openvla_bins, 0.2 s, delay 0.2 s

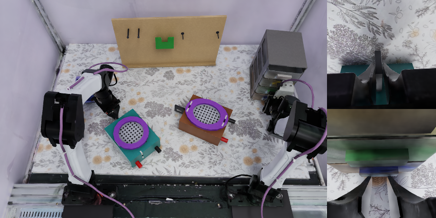R 470 -33 1087, 15 -59 79, 99 13 -9, 24. L -213 26 1057, -2 45 89, 75 -58 31, 10. Camera 972, -2 -50 -87

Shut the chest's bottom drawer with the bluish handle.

124 141 116 126 128 129 188 128 128 128 128 128 128 0
